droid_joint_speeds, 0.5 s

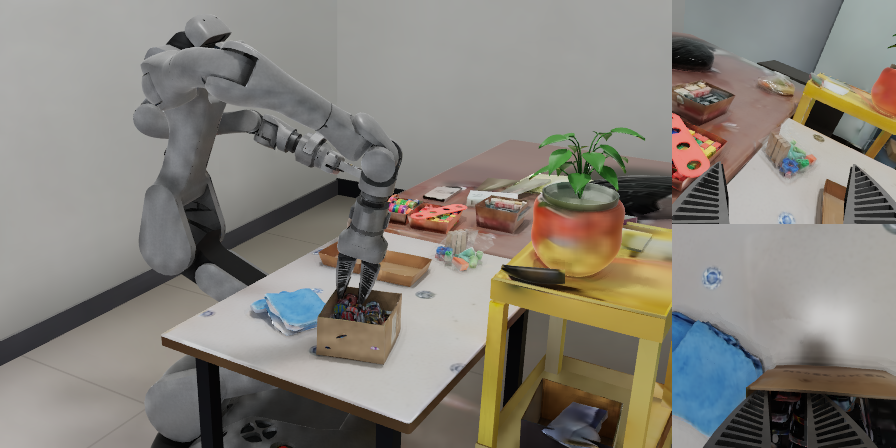R joints 44 -40 -139 -93 45 -28 62, 455 -227 69, -22 7 -97, 98 6 -21, 35. L joints 140 -17 -10 -167 -18 30 -10, 361 261 183, 94 0 -35, 12 -94 31, 119. Camera 965 -1730 818, -32 88 -34, 94 34 0

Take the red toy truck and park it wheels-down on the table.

[0.05, -0.03, -0.05, -0.08, 0.02, 0.02, -0.08, 0.86, 0.00, 0.00, 0.00, 0.00, 0.00, 0.00, 0.00, 0.01]
